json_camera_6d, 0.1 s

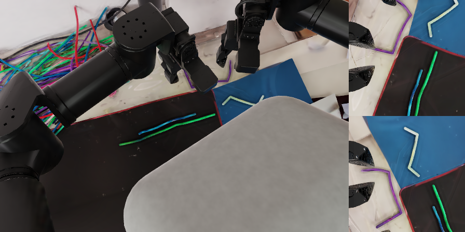R 159 -147 860, -4 35 93, -100 -9 -1, 29. L 22 -116 849, 9 24 97, -82 57 -6, 32. Camera 868, 0 -16 -99
{"right": {"position": [0.159, -0.147, 0.860], "rotation": [-0.084, 0.930, -0.357, -0.996, -0.092, -0.006], "gripper": 0.029}, "left": {"position": [0.022, -0.116, 0.849], "rotation": [0.567, 0.786, -0.247, -0.818, 0.572, -0.060], "gripper": 0.032}}

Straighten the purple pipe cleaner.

{"right": {"position": [0.170, -0.165, 0.870], "rotation": [0.013, 0.945, -0.328, -1.000, 0.012, -0.005], "gripper": 0.030}, "left": {"position": [0.033, -0.135, 0.860], "rotation": [0.472, 0.856, -0.213, -0.881, 0.467, -0.074], "gripper": 0.032}}
